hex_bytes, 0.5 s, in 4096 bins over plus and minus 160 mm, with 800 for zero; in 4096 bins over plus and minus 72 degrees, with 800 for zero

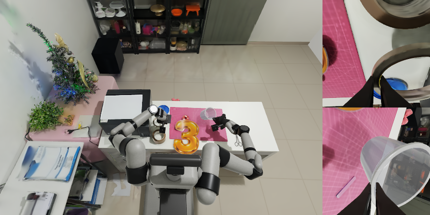R 377 1118 647, -49 59 64, -28 -80 53, 5. L 1 1141 638, 4 98 22, -99 1 14, 8. Camera 1232, -2 83 56, 100 2 0

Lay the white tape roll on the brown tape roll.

8F672D6C89B18A96CBF97B2276C76D800800800FFF
